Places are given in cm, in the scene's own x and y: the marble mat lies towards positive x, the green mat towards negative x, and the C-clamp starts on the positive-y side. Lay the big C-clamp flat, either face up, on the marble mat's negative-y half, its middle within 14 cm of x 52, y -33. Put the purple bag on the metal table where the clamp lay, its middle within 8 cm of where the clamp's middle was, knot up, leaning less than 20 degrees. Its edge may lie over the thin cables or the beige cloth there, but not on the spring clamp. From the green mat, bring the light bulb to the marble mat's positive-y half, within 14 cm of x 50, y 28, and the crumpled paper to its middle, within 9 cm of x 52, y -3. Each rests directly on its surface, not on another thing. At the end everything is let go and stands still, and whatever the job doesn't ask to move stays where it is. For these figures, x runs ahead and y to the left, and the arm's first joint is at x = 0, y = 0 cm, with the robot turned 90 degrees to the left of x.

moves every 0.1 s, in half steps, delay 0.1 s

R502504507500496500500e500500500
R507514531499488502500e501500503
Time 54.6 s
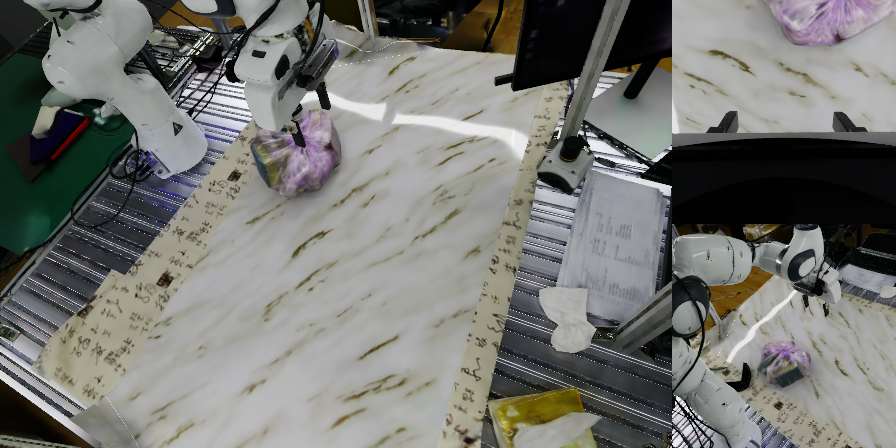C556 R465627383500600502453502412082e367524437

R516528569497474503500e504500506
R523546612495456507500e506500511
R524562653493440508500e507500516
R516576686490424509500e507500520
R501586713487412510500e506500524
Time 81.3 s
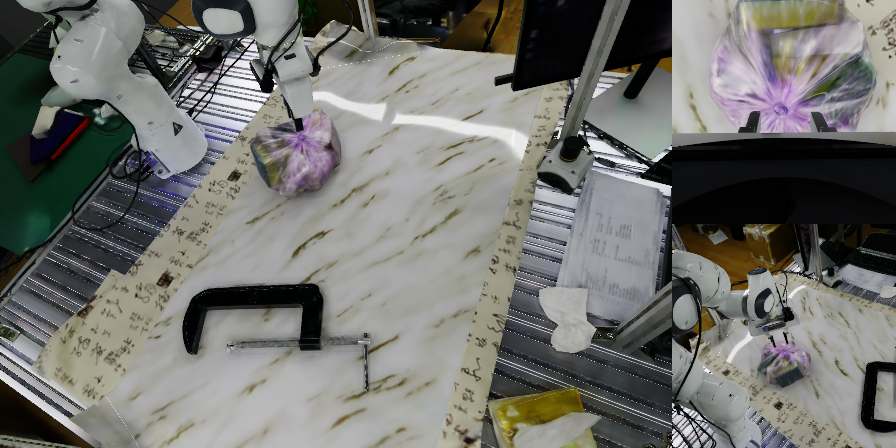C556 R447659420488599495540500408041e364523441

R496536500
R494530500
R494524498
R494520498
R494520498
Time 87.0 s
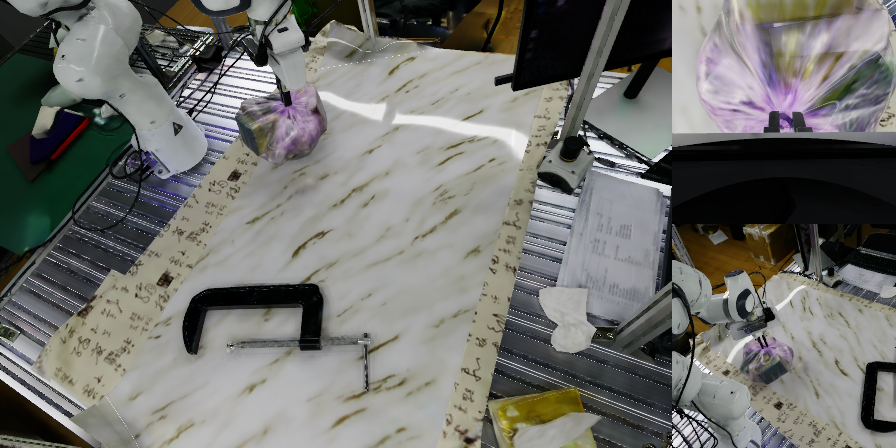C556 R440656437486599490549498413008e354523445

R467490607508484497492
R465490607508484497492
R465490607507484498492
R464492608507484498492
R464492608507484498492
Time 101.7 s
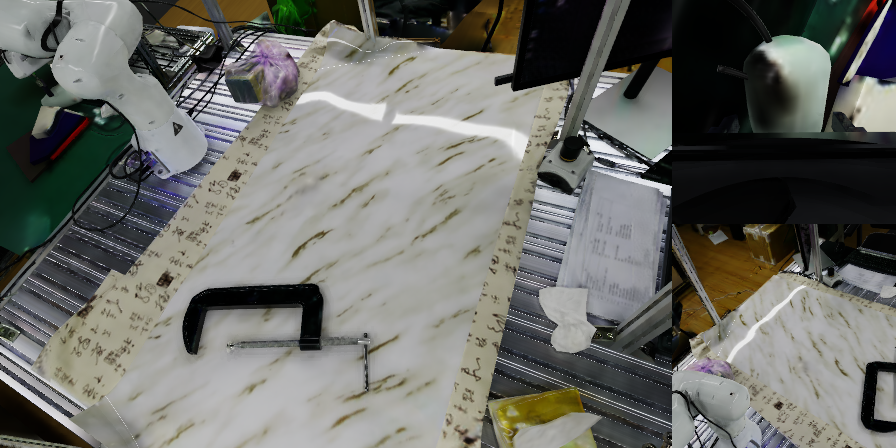C556 R218689541509596472498528596080e282586469

R431426512505498519500
R431426512505496519500
R439430513505498515500
R460444510504498512500
R481466504500500506500
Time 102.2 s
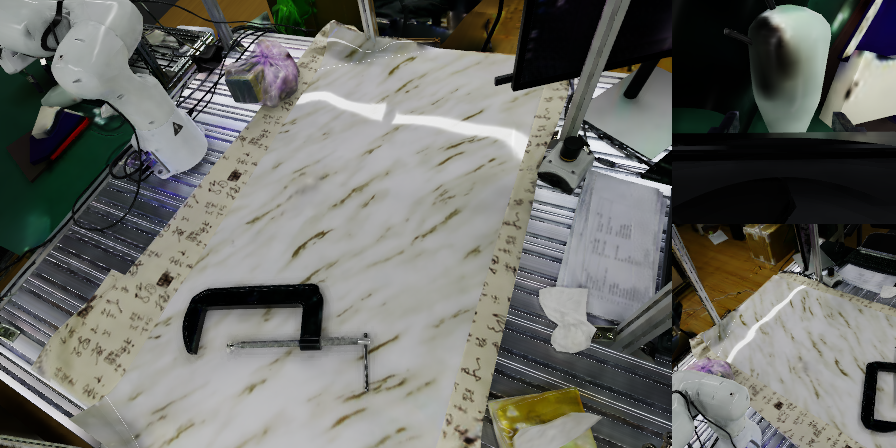C556 R211682542503597474495526596080e282586470

R498488499
R506502496
R507510494
R505510493
R502510494
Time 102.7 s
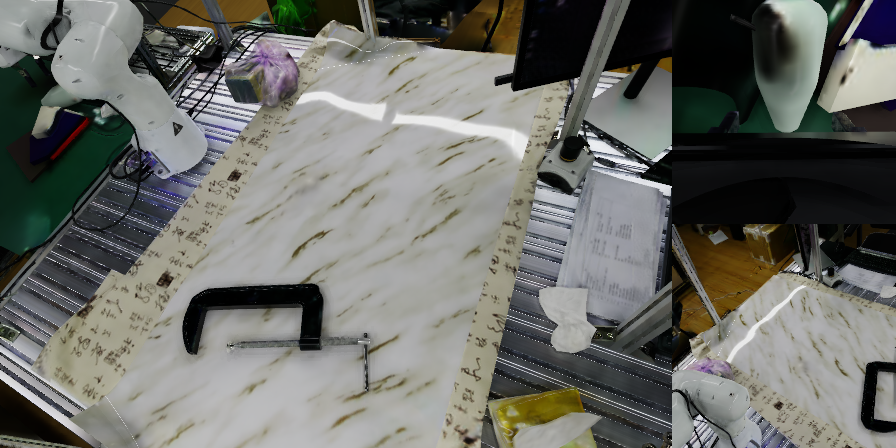C556 R209678543501596474494526596080e283584470

R501508496
R503506499
R502504501
hold
hold
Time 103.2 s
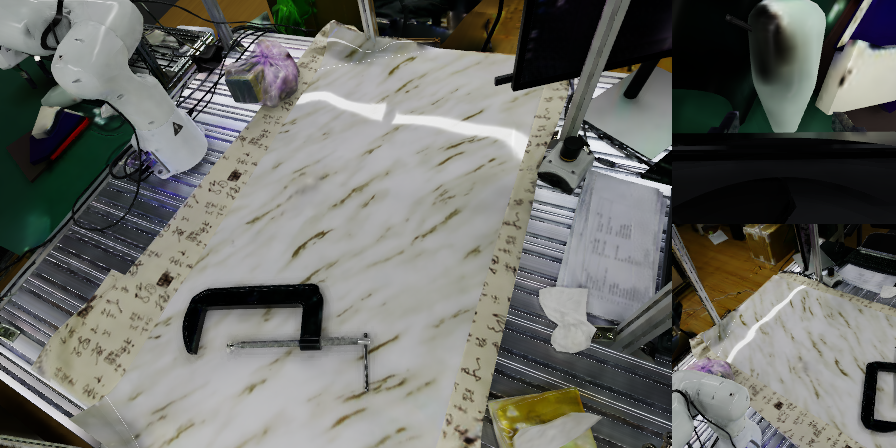C556 R209679542502596473494527596080e282585470

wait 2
R501518496
R501536492
R501550487
R499558487
R498556489
R495550490
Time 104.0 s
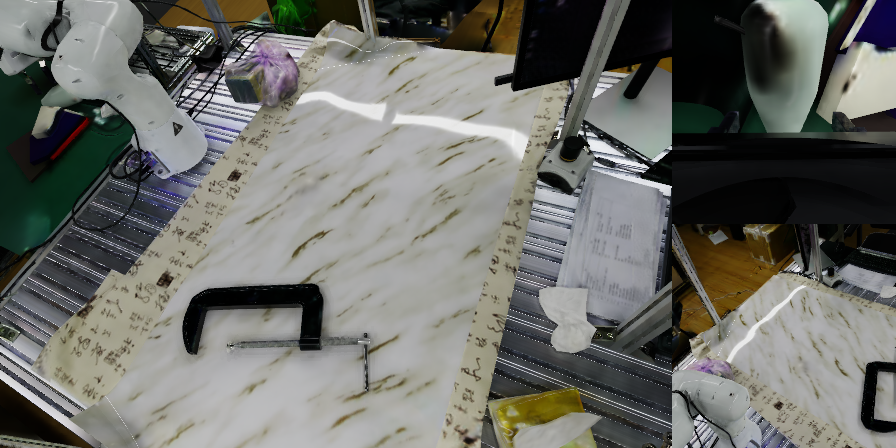C556 R210686540502596471495529596080e282587470

R496532494506498502500
R496526494506498502500
R496524494506498502500
R496520494
R496520494
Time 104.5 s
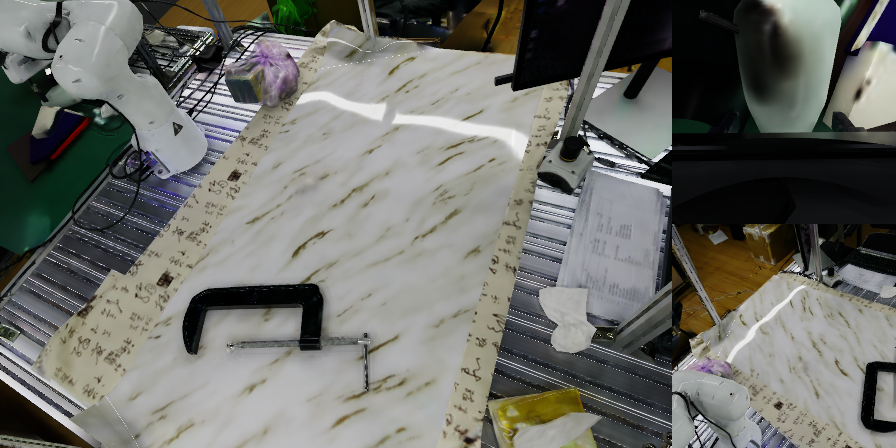C556 R210692539502596472496528596080e281590469

R496520494
R496518494
R495518496504496501500
R497516497504496501500
R497516497506496502500
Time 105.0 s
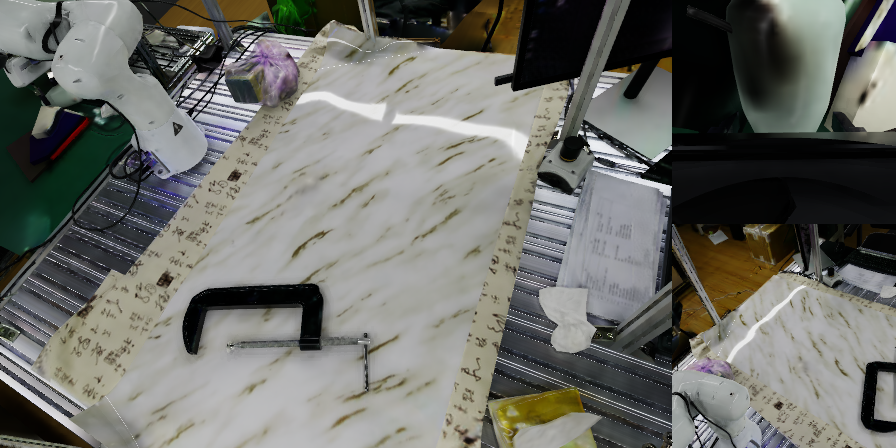C556 R210695538502596472496528596080e281591469

R494516498506496502500
R494512498506496502500
R494508498504496501500
R496506499504496501500
R496504500504496501500
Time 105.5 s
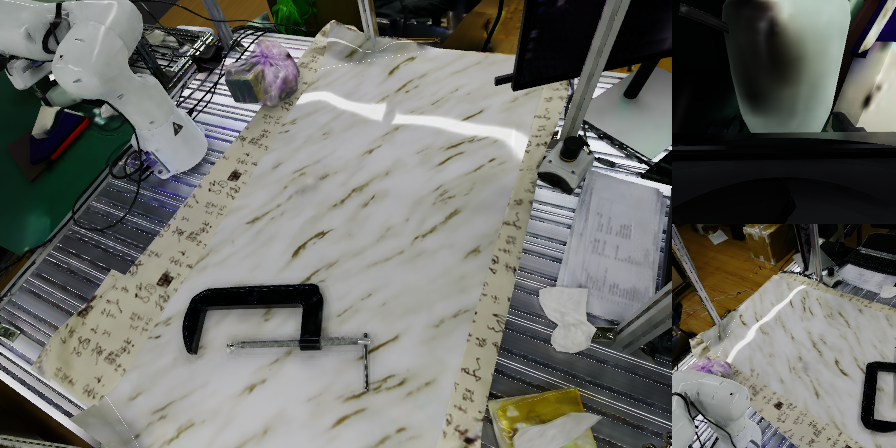C556 R210696538502596472496528596080e280592469

R496504500504496501500
R496504500
R498504499
hold
hold
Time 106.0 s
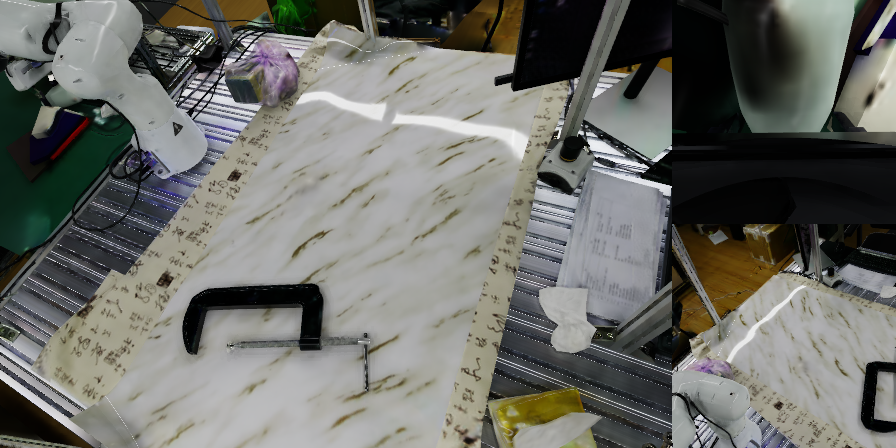C556 R210697538502596473495527596080e280592468

hold
hold
hold
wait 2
R500498500500500500495
R501498498500500500495
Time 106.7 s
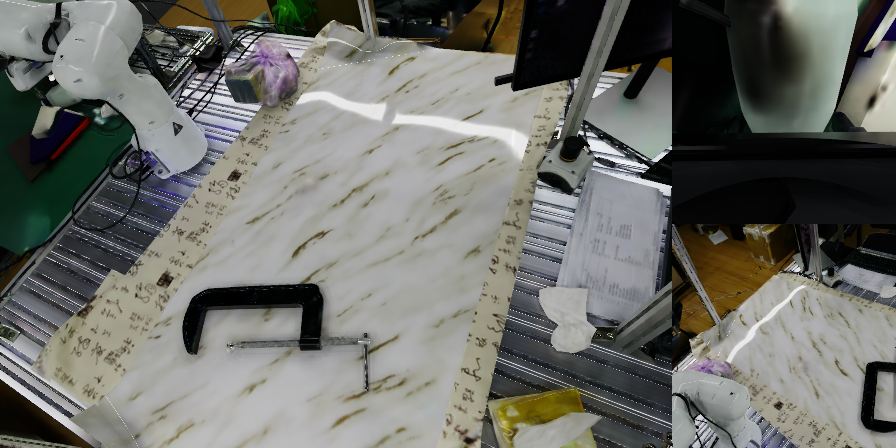C556 R210697538502596474494526596079e280592468

R499498497500500500490
R499498497500500500490
R501498498500500500490
R500498500500500500490
R500498500500500500490
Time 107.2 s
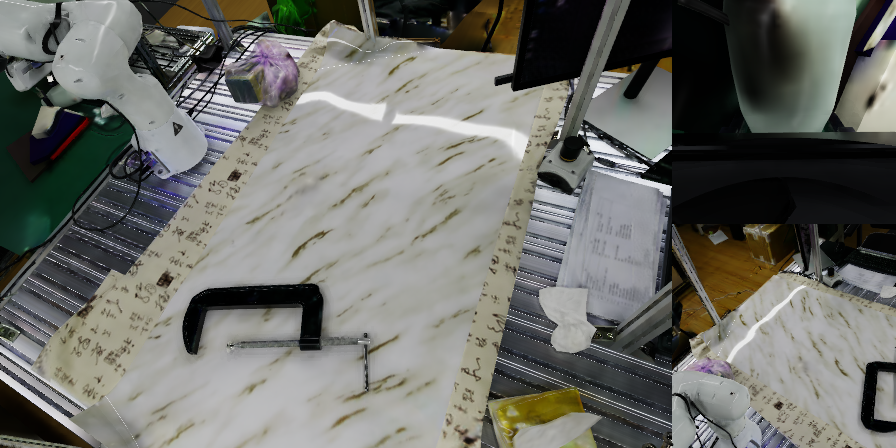C556 R210697538502597474494526596063e280592468

R500498500499500502490
R500498500499500502490
R500498500500500500495
R500500500500500500495
R500500500500500500495
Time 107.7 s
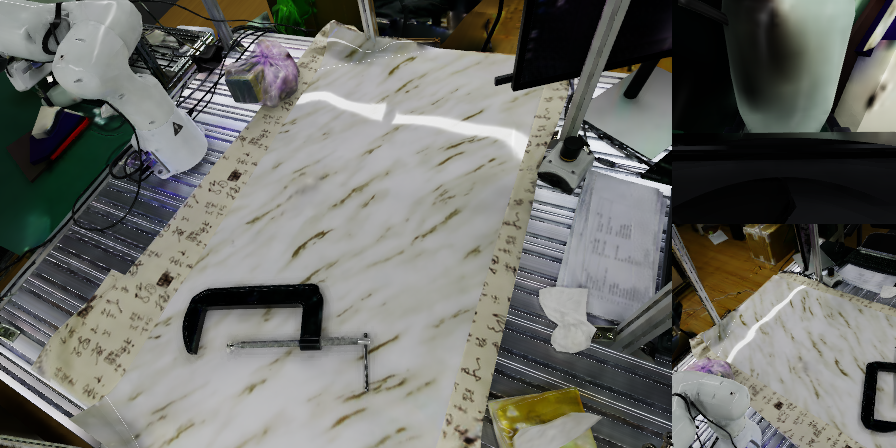C556 R210697538502597474494526596060e280592468

R500500500500500500505
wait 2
R500490500
R500482500
R500464500
R501446498
R501422496
R505404493
R517384485499506497500
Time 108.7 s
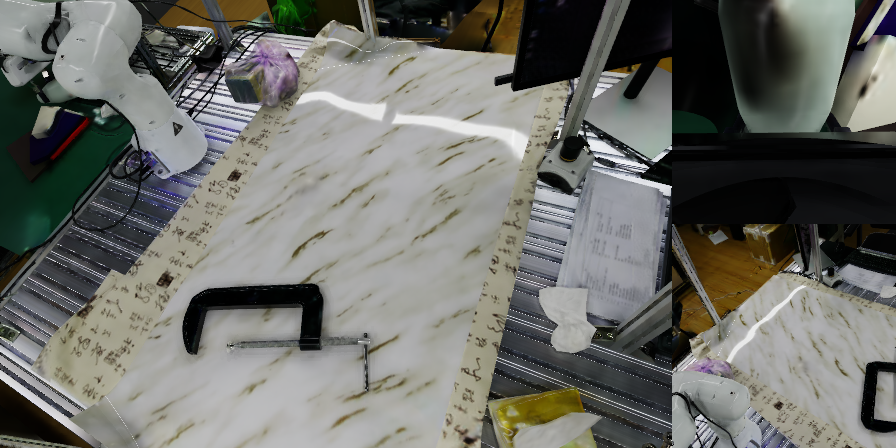C556 R208691539500597475494525597060e280588466

R528370479500510496500
R555378463502522494500
R579388447503530493500
R595414438505538491500
R602438436507544492500
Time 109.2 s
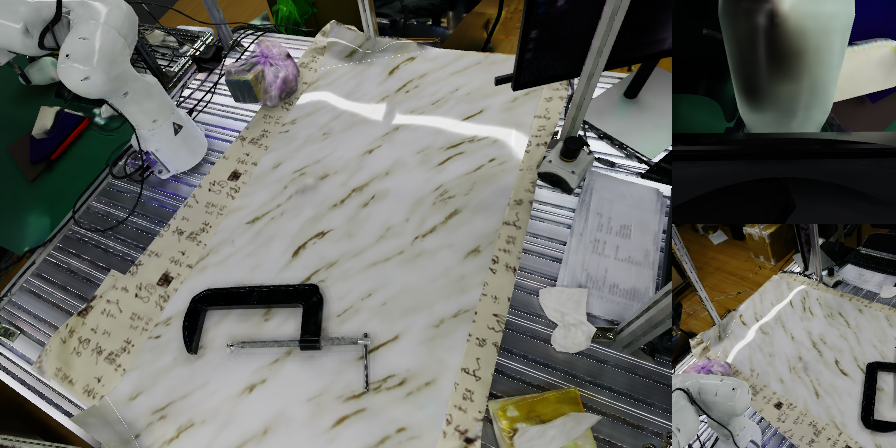C556 R213670537497597477503523597060e283574458

R582464448507534494500
R583472451507536492500
R584474455510540491500
R566476468509534493500
R570472463509536493500
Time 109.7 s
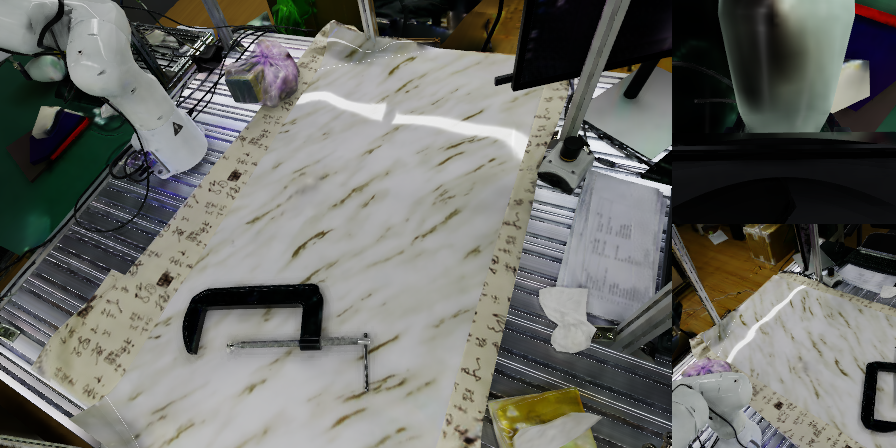C556 R227663529494598483526518595060e289560443

R573468460509540493500
R559472469507534492500
R565468465507536492500
R570468463508540490500
R557472470508532490500
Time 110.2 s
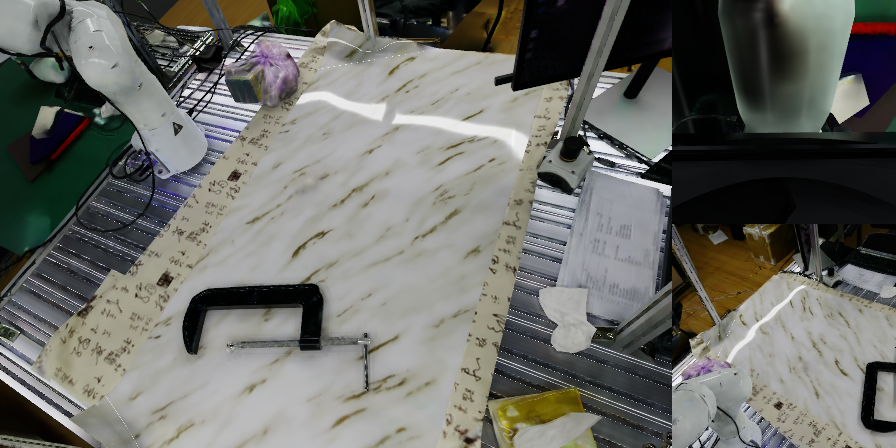C556 R238659523493599490546513588060e295552432

R562470466508534490500e553456456
R568468464508538490500e557458451
R554472472507530492500
R560470467507528492500
R565468465507530492500
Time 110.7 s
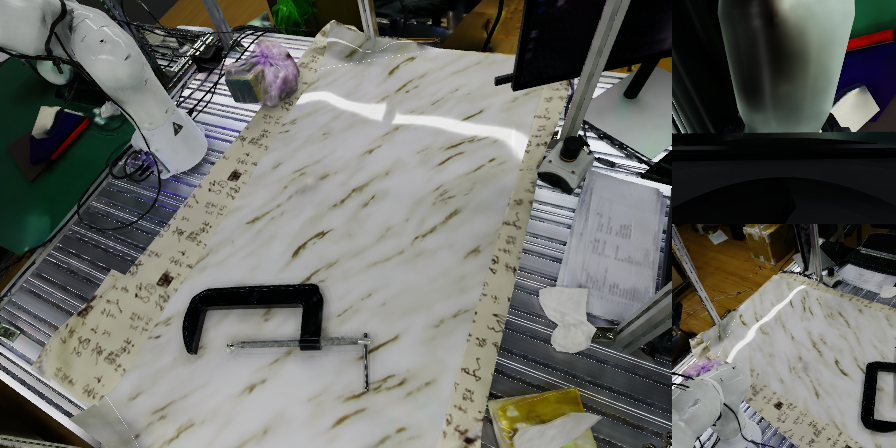C556 R250655518495600495564507576060e303547422

R576464463508532490500
R559470469505526491500
R562470468505520491500
R565468470505518491500
R577464468505518491500
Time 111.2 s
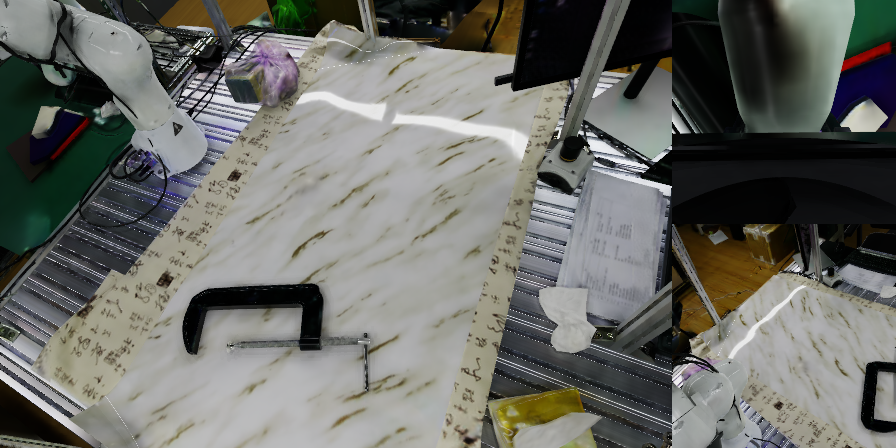C556 R262651511496600497576505565060e312543413

R561468474505514491500
R565466471505512491500
R571462472506510490500
R583456468507510488500e545528417
R569460477510508487500e533530425
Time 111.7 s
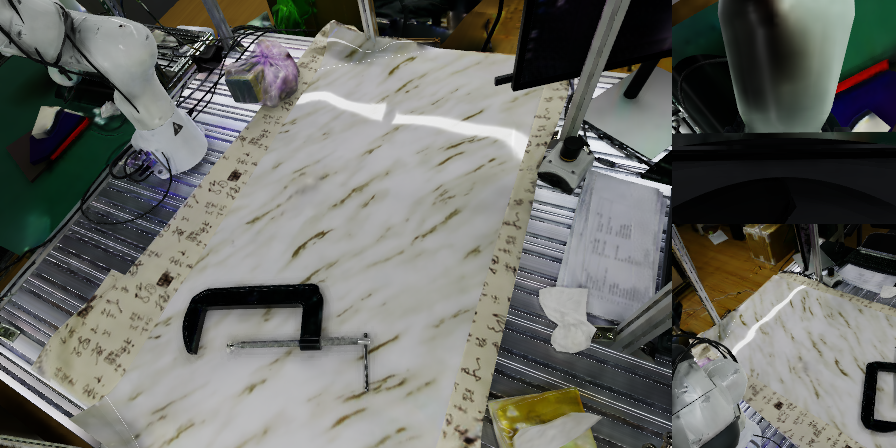C556 R274647505495600496580507559060e321541406

R571458478510508487500
R576456476511508489500
R589452475509508488500
R574456481511506489500
R577454485511506489500
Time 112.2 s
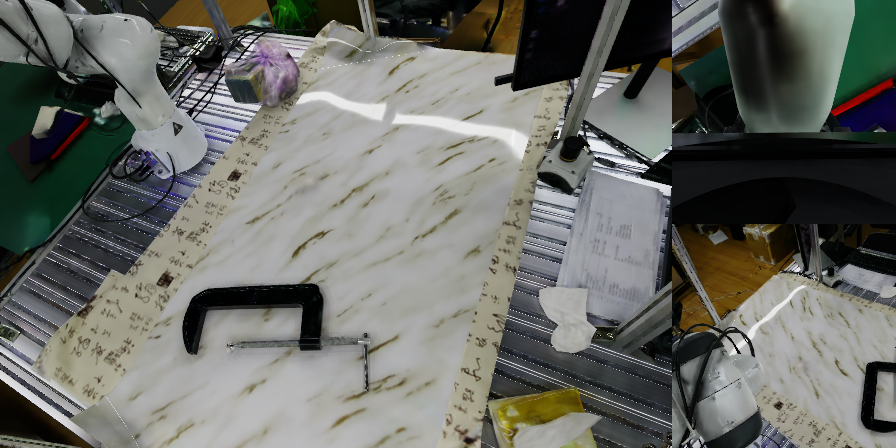C556 R287644500495600495583507556060e329543397

R582454487511506489500
R596450486511506489500
R576456491511504489500
R580458499510504491500
R585460507511504489500
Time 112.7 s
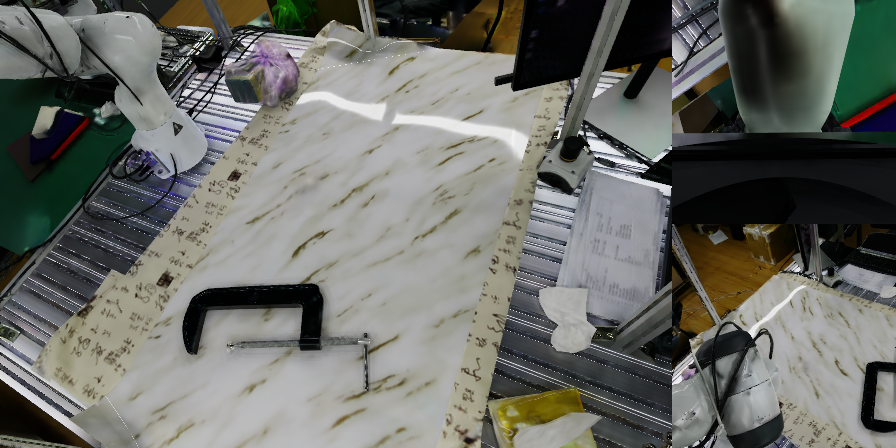C556 R300640497496600496585506552060e334548388

R597460514508504490500
R602464529508506490500
R602468542507510492500
R599472554507512492500
R602474559506516490500
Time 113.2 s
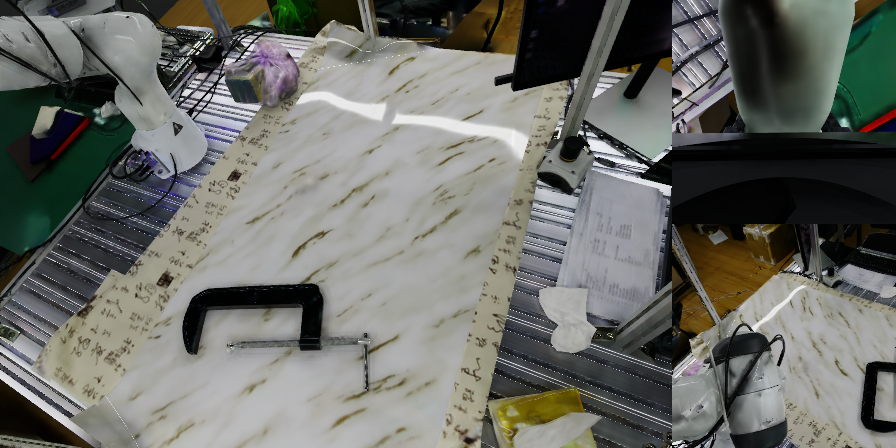C556 R315638500496600497587505549060e334550386

R604474559506520490500e429508528
R602476557506522490500e430502537
R603476551505526491500
R606478547504530491500
R606478543504532491500
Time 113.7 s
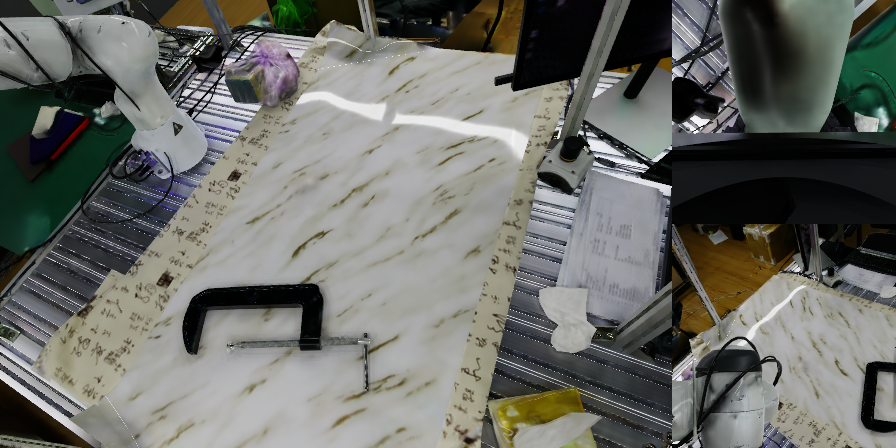C556 R332637508496600499593504537060e325549392

R606480537501534492500
R608480531501536492500
R608480527499538491500
R608480520499538491500
R609480517499536491500
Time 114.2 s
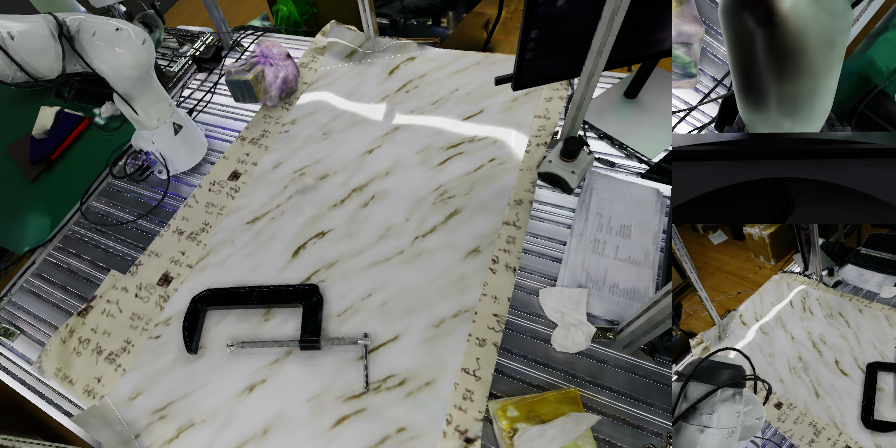C556 R350637511496600500599504517060e318547400

R609480512498536493500
R609480506500532494500e467486562
R611480500500530494500e471484564
R614478495498526493500
R613478486498520495500
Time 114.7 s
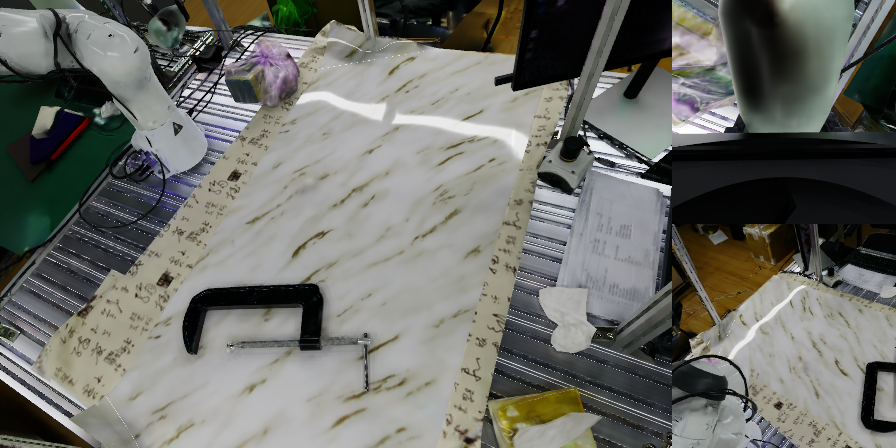C556 R367637511495600501600505497060e313544409

R612478481499514497500
R611480479499510497500
R611482474499508497500
R610484472499508497500
R608486469499508497500
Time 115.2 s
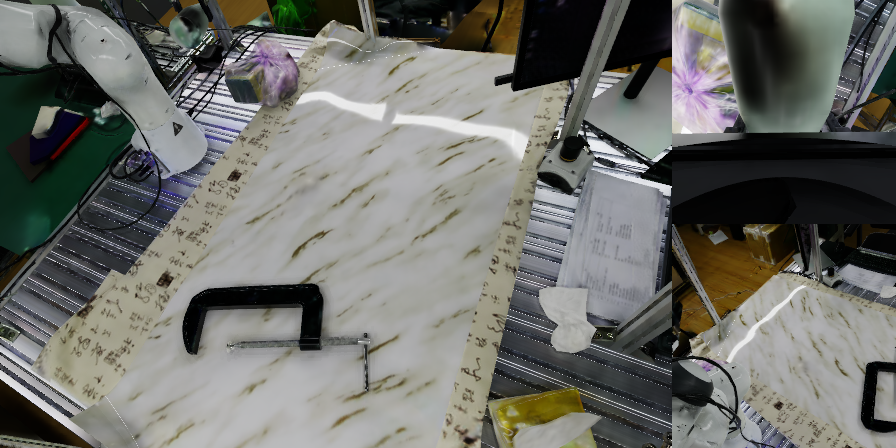C556 R384637506493600502599507488060e313540418

R610488465497508497500
R611488464497506497500
R610488465496506499500
R612488466496506499500
R616488468496506499500
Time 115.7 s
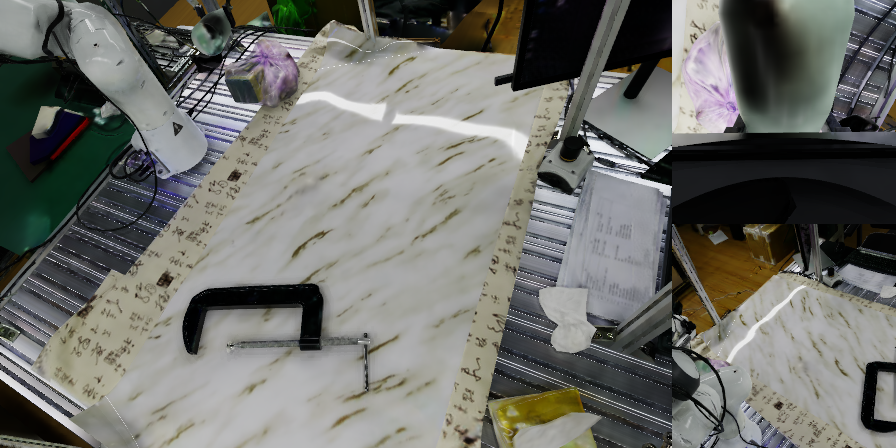C556 R400639498490600503598510484060e317535427

R617486468498506499500
R617488468497506501500
R620488467497506501500
R621490465496506500500
R621492463496506500500
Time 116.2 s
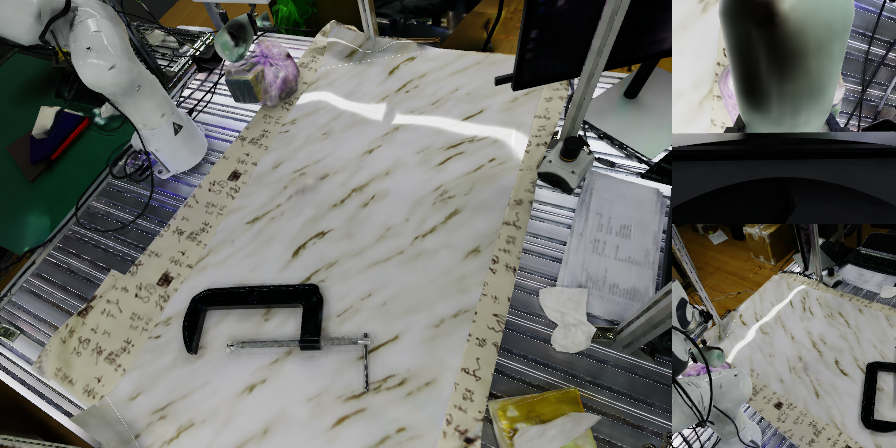C556 R415642490487599504597513480060e328529436

R621492463496506500500
R622492462496506500500
R625492460496504499500
R625494459496504499500
R625494459496504499500
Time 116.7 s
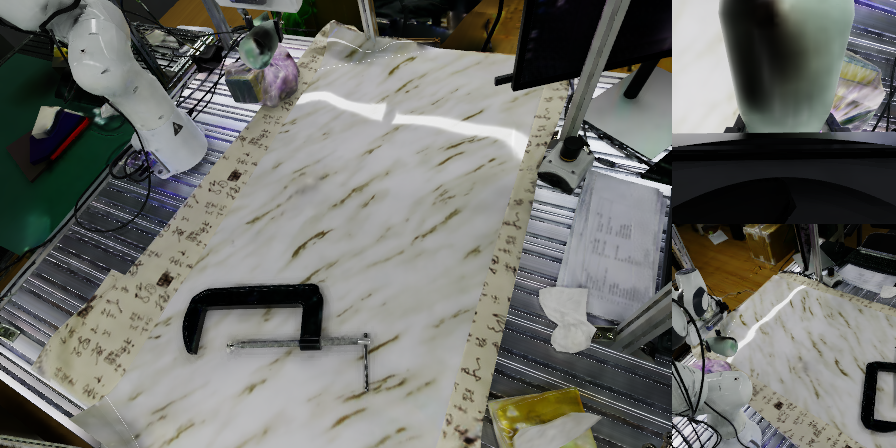C556 R431645483484599505596517476060e344524442

R625494459496506500500
R626494457496506500500
R626494457496504500500
R628494453496504500500
R626494452497504501500
